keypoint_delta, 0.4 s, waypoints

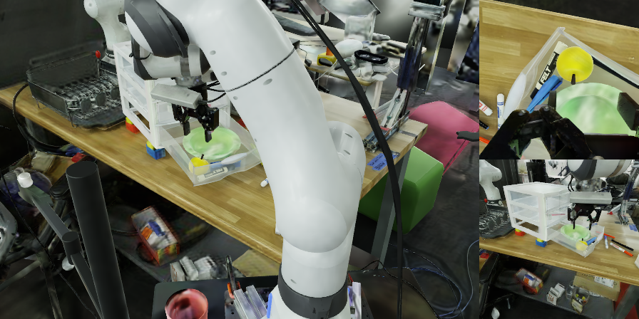R -119 625 1095, 3 100 1, -85 2 52, 65. Camera 793, 0 54 84, 100 0 0

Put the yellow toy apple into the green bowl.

R497539514483487438508506480
